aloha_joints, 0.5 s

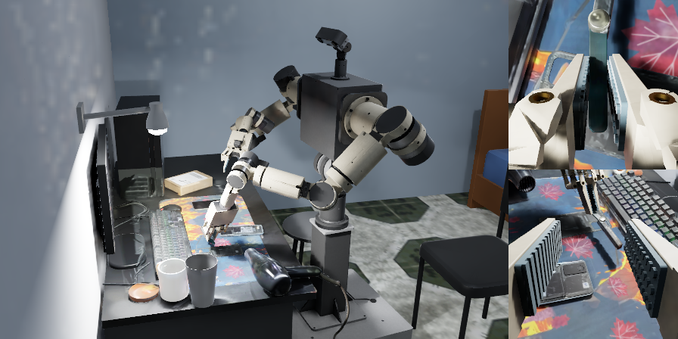R joints 146 -77 16 115 22 -58 -147, 409 -48 214, 50 73 -46, 85 -50 14, 36. L joints -135 -92 133 -64 -48 73 45, 547 156 58, 13 -53 -84, -99 -13 -7, 10. Camera 948 1674 871, -32 -88 -34, -94 34 0
[-2.357, -1.611, 2.321, -1.117, -0.832, 1.281, 0.788, 0.14, 2.545, -1.340, 0.273, 2.010, 0.392, -1.019, -2.571, 0.48]

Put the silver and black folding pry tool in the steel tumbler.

[-2.454, -1.599, 2.296, -1.179, -0.600, 1.434, 1.168, 0.08, 2.545, -1.340, 0.273, 2.010, 0.392, -1.019, -2.571, 0.49]
